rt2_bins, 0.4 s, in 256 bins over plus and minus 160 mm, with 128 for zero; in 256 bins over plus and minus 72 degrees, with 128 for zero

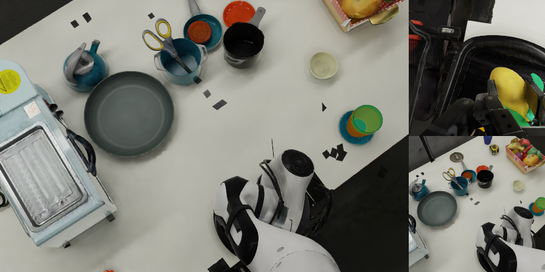R 301 -176 67, -10 37 -92, 98 18 -3, 34. Camera 315 -61 1281, 19 -14 -97, -60 -80 0

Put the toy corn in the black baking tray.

0 128 128 113 128 128 128 255
